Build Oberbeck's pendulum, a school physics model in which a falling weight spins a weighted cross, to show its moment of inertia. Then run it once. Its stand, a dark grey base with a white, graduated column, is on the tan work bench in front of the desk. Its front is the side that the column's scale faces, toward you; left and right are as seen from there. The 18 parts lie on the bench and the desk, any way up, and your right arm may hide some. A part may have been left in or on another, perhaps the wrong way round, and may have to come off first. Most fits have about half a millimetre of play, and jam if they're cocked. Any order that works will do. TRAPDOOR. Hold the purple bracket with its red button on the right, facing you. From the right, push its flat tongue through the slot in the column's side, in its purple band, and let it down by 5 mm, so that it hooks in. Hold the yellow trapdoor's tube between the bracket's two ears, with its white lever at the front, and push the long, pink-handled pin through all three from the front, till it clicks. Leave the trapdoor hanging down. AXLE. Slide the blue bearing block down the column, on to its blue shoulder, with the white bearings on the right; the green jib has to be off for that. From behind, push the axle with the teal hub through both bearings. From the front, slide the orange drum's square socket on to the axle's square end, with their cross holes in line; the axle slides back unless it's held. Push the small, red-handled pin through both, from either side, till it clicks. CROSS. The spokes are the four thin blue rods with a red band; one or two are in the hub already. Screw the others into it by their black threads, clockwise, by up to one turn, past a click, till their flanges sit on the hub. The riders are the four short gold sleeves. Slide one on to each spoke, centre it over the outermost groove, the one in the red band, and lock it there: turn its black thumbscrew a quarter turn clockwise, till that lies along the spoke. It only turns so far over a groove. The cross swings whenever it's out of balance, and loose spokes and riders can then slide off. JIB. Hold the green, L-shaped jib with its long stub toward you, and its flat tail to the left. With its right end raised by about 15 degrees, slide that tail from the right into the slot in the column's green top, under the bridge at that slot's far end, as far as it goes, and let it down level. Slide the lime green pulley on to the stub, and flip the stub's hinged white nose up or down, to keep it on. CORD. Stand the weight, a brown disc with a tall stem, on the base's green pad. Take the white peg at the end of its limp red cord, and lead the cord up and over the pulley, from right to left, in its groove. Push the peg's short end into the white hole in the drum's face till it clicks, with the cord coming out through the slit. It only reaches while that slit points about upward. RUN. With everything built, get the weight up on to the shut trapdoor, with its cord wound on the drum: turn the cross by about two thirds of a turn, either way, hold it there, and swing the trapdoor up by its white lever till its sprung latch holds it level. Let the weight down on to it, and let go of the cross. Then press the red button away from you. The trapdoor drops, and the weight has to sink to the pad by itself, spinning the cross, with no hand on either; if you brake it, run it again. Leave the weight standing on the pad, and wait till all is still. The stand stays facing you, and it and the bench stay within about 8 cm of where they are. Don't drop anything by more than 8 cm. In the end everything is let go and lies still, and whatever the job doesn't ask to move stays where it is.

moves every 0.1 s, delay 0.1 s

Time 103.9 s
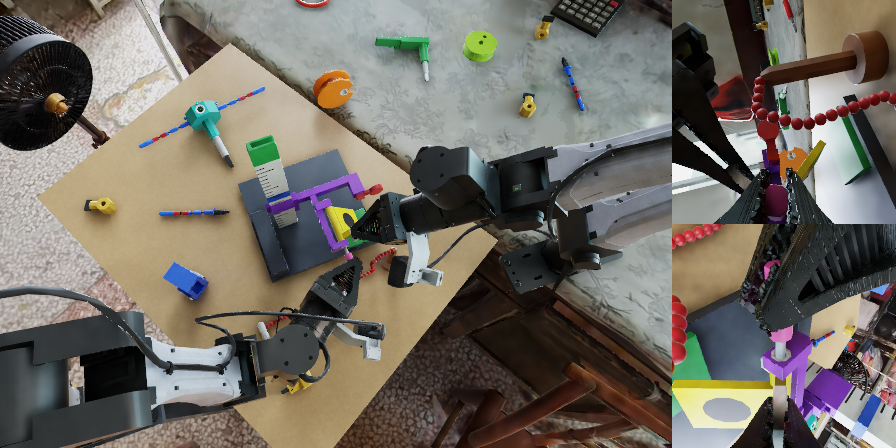C569 R502649302420561497442422475005 L505655293555520581477597492010

L469488533503483500491
L467488535503481500491
L467488535503481499491
L465488536503480500491
L462487538503479500491
L462487538503479500491
L460487540504477500491
L500500500500500500491
hold
L498500502
L498499503
L496498505501497500491
L494498506501495500491
L492497508501494500491
L491497510501493500491
L489496513501492500491
L487496515501491500491
L486496517502490500491
L484495519502490500491
L484495519502490500491
L484495520502490499491
L485494521501491499491
L483494524502490499491
L481493526502489499491
L479492527502488499491
L476492529502486499491
L474491531503485499491
L473491531503484499491
L471490533503483499491
L468490535503482499491
L468490535503481499491
L466489537503480499491
L463489538504479499491
L463489538504479499491
